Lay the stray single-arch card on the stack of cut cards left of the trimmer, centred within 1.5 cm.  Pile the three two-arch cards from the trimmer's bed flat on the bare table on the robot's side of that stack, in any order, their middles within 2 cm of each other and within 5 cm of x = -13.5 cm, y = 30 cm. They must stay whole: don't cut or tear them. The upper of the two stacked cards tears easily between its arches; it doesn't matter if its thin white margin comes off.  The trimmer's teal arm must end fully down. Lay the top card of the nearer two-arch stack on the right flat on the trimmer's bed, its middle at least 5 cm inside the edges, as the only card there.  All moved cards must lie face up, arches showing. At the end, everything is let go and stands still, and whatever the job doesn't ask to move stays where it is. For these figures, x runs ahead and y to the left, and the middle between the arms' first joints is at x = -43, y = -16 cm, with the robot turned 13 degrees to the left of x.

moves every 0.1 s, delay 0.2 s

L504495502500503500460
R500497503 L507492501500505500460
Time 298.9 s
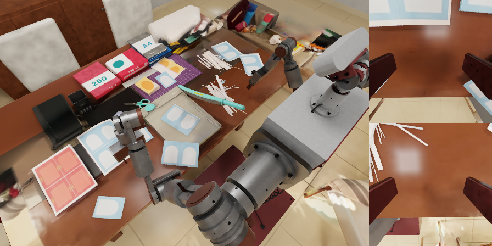C557 R610740478483597517575501566084e671725437 L438735352498600500576501566084e474713302

R500497503 L507491501500506500467
R500499501 L508490501499506499483
R500499501 L508490501499506499493
R501498502 L507492501500505500500
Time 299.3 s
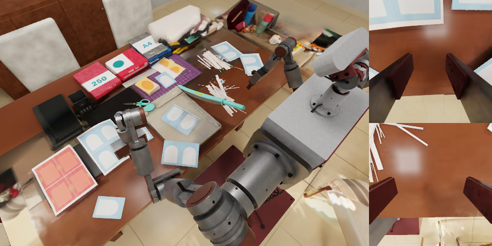C557 R610740478483597517575501566084e671725437 L442730354499600500581501558035e473712304

L503497499
hold
L499501498
L500501498
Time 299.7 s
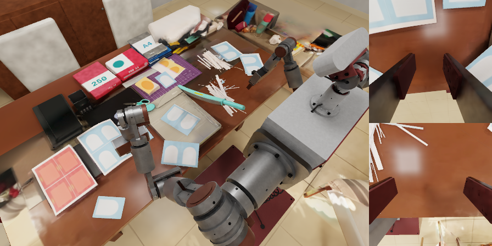C557 R610740478483597517575501566084e671725437 L443729354498600501583501555033e473711305

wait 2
L500500501500502500500e499499500
L503499508500509501500e498498501
L508498516501517502500e496497503
L513497524502524502500e495495504
L517497528502530502500e493494505
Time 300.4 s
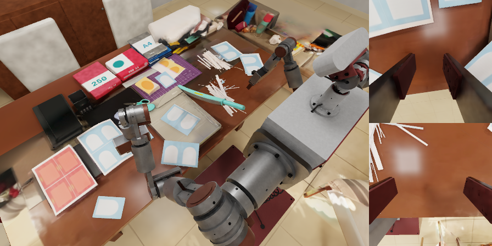C557 R610740478483597517575501566084e671725437 L445728357498600501590502544033e472710306

L523498532501536503500e492492507
L529500532501540503500e492492507
L535501532501544503500e492491508
L539503529500545503500e492490509
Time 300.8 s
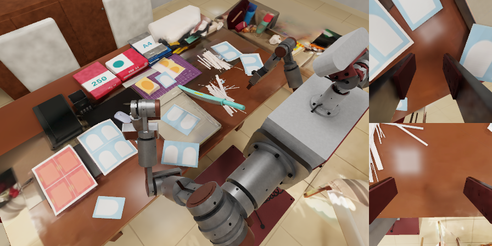C557 R610740478483597517575501566084e671725437 L455728371495600506600505491033e469707309

L543506525499546503500e492490509
L545509519498545502500e493490509
L546512513497545502500e493490509
L545514507496543501500e493490508
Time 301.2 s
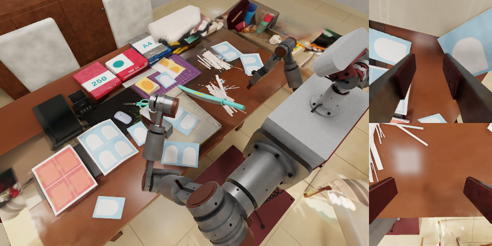C557 R610740478483597517575501566084e671725437 L473730382496600508571508430033e466703312

L542515501496539500500e494491507
L538514497496535500500e495493506
L533514494496529500500e497494506
L526512493497524499500e497495504
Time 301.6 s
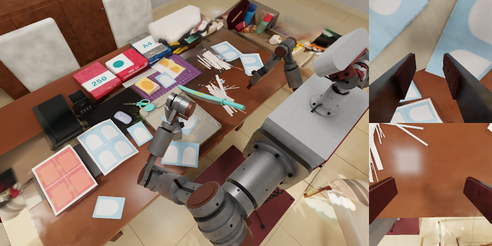C557 R610740478483597517575501566084e671725437 L491736383499600503518504402033e464700315

L518509494498518499500e497496502
L510505496499510500500e499498502
L504502498499504500500e500499501
hold
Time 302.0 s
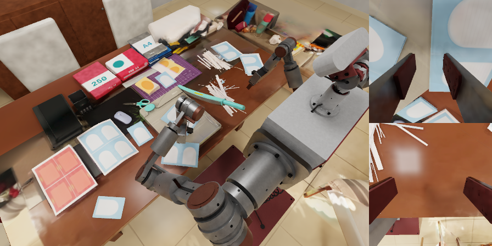C557 R610740478483597517575501566084e671725437 L499740381500600500491500400033e463698317

hold
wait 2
L499510500e507510495
L495528498e519527484
L495533496e521529480
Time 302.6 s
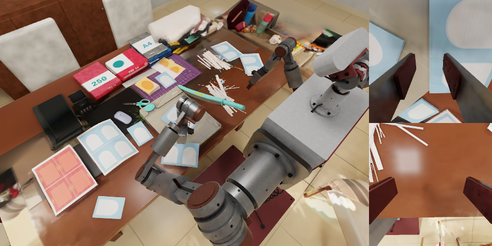C557 R610740478483597517575501566084e671725437 L498741381500600500490500400033e464700315

L499517496e511514489
L500504499
hold
hold
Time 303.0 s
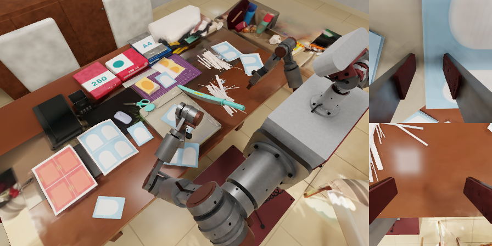C557 R610740478483597517575501566084e671725437 L497750379500600499491499400033e469706311

hold
L500500500500500500466
L500500500500500500466
L500500500500500500486
L500500500500500500492
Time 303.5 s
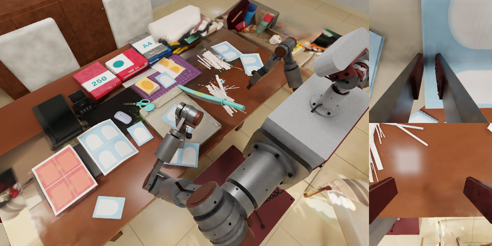C557 R610740478483597517575501566084e671725437 L497750379500600499490499400008e469706311

L500500500500500500492
L500500500500500500492
L500494500
L500488500
L500486500e514506505
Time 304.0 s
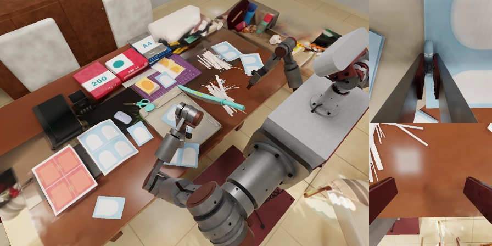C557 R610740478483597517575501566084e671725437 L497749380500600500490500400008e470707312

L500486500e518509505
L502488500
L501493500
L500498500
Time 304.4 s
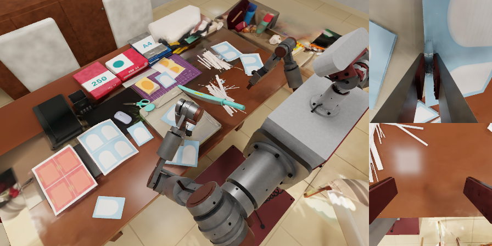C557 R610740478483597517575501566084e671725437 L497743380500600500490500400008e473708314

hold
hold
L498498502501497500492e501501500
L491493507504490500492e505503500
L480487513506479501492e510505501
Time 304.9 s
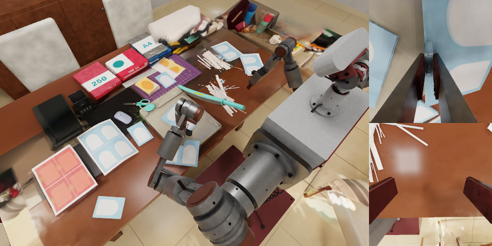C557 R610740478483597517575501566084e671725437 L497742380500600500492500400008e474708314

L470482515508469500492e515507502
L462479512509461499492e519509502
L455480504509453498492e523510502
L451484493508447497492e527511502
